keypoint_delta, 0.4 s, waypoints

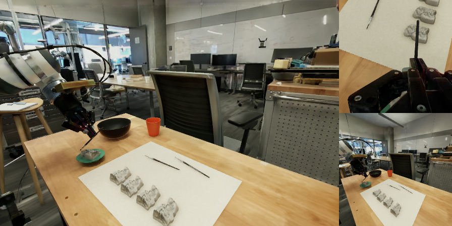R -286 256 556, 62 74 -26, -36 -2 -93, 4. Camera 387, -1 31 95, 100 2 0

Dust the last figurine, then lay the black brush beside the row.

R501508510504495497507496505
